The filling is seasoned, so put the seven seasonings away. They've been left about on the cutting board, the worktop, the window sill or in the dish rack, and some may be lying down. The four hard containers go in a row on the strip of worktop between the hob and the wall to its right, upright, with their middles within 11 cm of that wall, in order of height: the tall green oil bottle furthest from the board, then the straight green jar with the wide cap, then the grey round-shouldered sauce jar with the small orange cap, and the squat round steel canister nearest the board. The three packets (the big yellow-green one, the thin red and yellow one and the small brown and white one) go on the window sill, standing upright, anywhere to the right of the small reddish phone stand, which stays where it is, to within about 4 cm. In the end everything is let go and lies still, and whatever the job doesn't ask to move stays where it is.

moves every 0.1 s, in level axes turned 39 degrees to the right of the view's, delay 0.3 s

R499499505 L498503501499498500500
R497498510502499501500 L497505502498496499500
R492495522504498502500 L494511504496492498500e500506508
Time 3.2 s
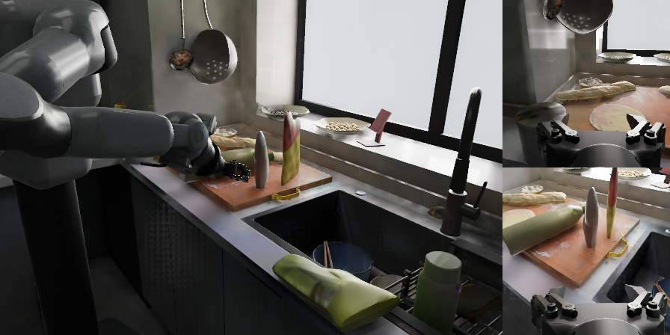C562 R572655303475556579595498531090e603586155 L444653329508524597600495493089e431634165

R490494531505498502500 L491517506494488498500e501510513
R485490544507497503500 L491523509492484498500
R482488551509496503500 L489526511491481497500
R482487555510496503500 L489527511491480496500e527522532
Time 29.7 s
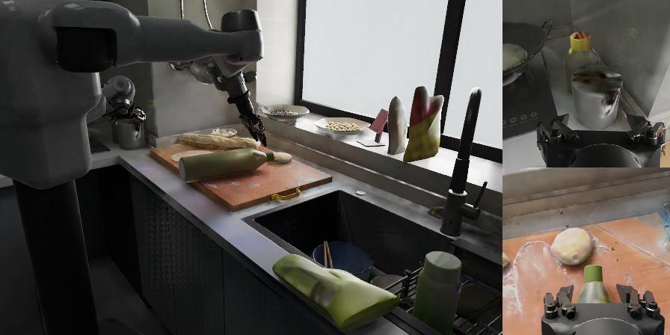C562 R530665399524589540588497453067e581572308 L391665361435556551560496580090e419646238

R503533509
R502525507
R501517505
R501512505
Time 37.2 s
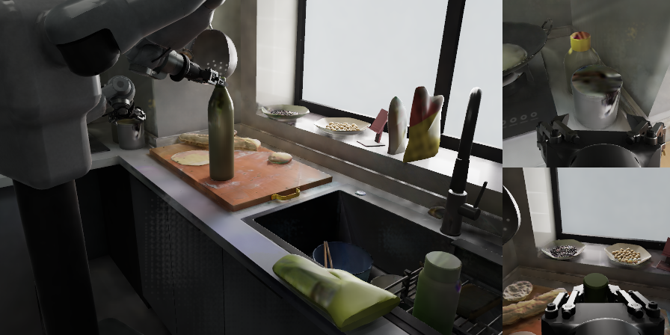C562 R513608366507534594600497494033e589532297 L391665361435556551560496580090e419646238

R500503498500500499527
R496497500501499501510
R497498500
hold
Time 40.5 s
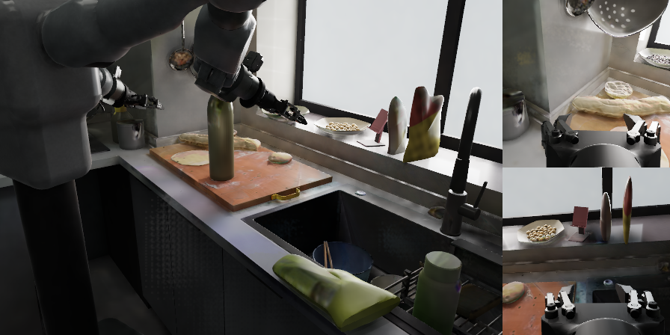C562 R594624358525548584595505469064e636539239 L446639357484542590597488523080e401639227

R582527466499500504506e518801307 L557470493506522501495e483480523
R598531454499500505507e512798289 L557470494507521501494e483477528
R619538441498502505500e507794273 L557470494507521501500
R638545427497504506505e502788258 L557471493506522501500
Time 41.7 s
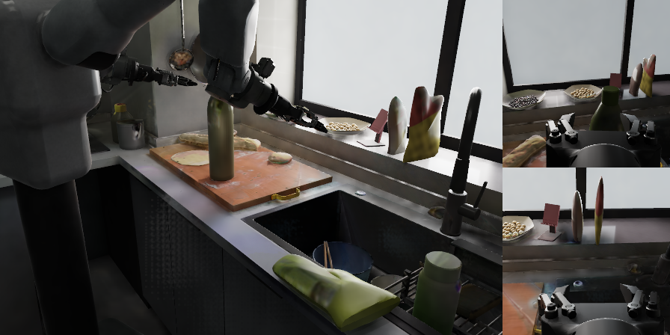C562 R606627357535549580593495463077e627523246 L505610349552523582585494448072e387620251

R676559398496507507500e502750235 Le493485507
R676559398496507507500e503747235 Le490480509
R676559398496507507500e504745236 L498500501
R676559398496507507500e504744236
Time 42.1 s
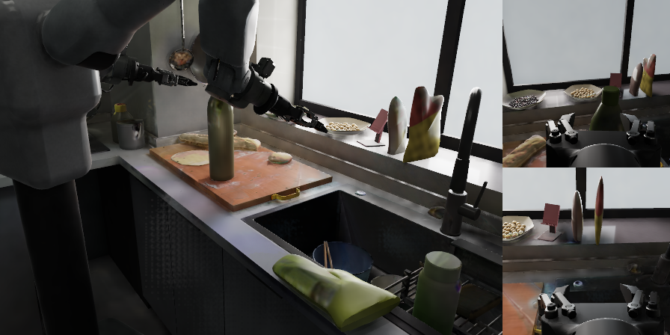C562 R606628357535549580593495463077e627523246 L505610349552523582585494448072e385616252

R676559398496507507500e505742236
R676559398496507507500e505740236 Le493483507
R676559398496507507500e506739237 Le492482508
R500500500500500500500 L500500500
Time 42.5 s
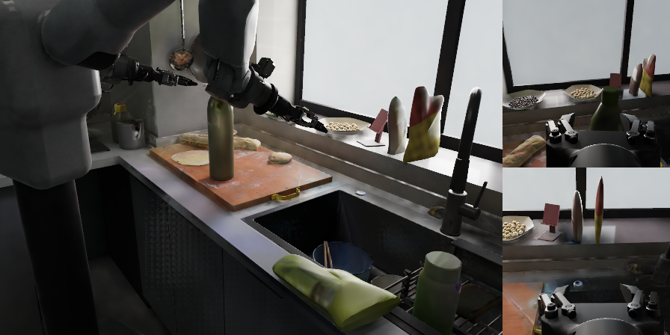C562 R606628357535549580593495463077e627523246 L505610349552523582585494448072e383612254

L500500500
hold
hold
hold
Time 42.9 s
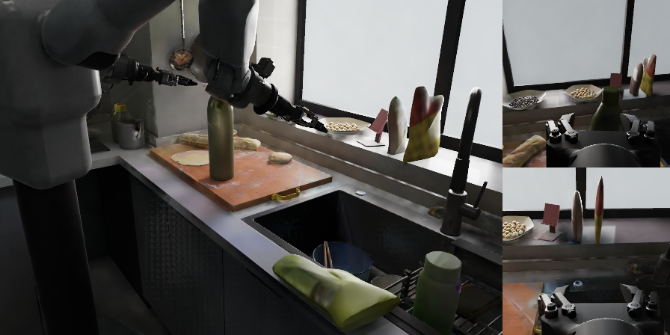C562 R606628357535549580593495463077e627523246 L505610349552523582585494448072e381608256

hold
hold
hold
hold
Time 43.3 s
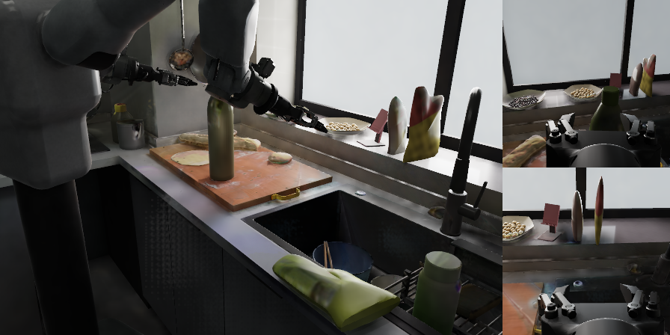C562 R606628357535549580593495463077e627523246 L505610349552523582585494448072e381608256

hold
R502505498500502500512 L513494498502505500500
R504509496501504500512 L527488496503510501500
R506520492502507500508 L519491497502507501500
R510531487502510500500e518546514 L506496500
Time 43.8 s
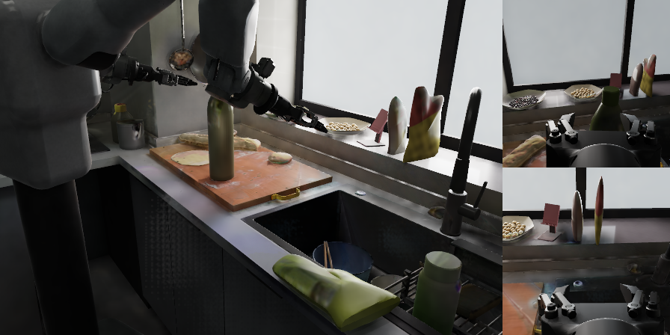C562 R607628357536549580592494462079e627524247 L506610349553522582585494447072e381607256

R511541483502512500500e522560514 Le497490504
R513545481503514502500 Le496488505
R513547480502514502500
R513545480501513500500e497541530
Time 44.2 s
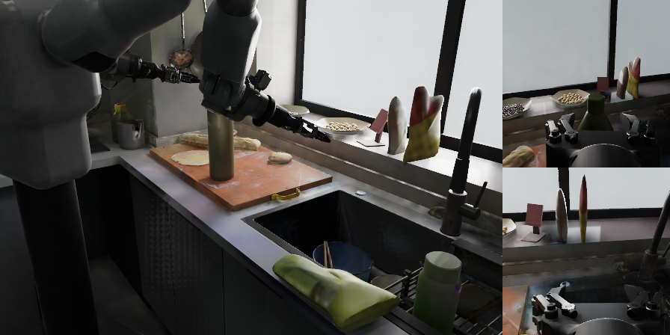C562 R612634355546544577587494451088e630533253 L512607348559521578580496441072e382606259

R514542481501511499500e505549512
R518541478501512501500
R530533472499509502500 Le497490504
R538523471498505502500 Le497489504
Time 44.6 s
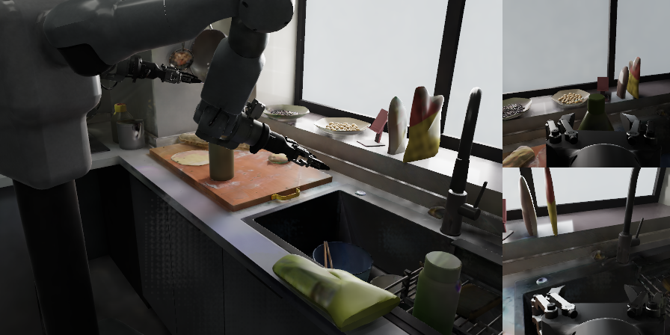C562 R619648349560540569576498435088e632550261 L512607348559521578581496441072e381604260

R551510466498501502500e528528398
R557501464497498503500e519542352
R568499453497501504500
R569498454498501505500
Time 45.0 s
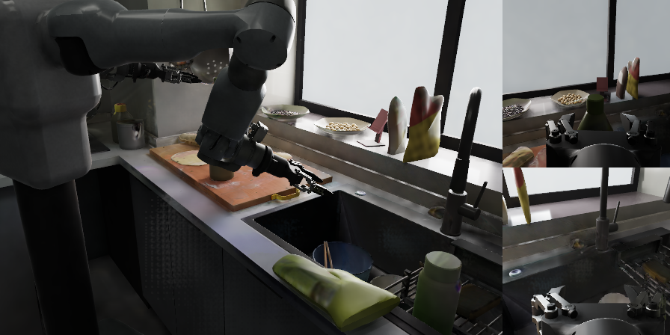C562 R629659341564541565572498431088e637564248 L512607348559521578580496440072e381602261

R571496454499501504500
R569496455498500503500 Le498491503
R567496456497499502500 Le498491503
R566495458496498502500
